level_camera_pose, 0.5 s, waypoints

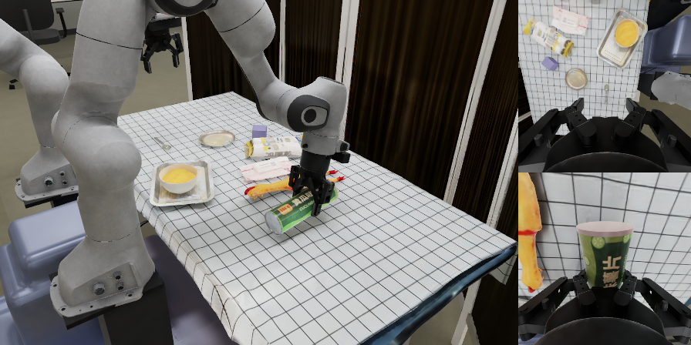R 123 646 914, -16 97 -20, 61 -6 -79, 64. L -303 397 1310, 4 100 -1, -80 3 -60, 85. Camera 700, 0 51 86, 100 0 0
R531662478484597480561494421064 L424599577504600499420503440085

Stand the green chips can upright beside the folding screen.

R534645465529594481525474407024 L444611564507600498433504426085
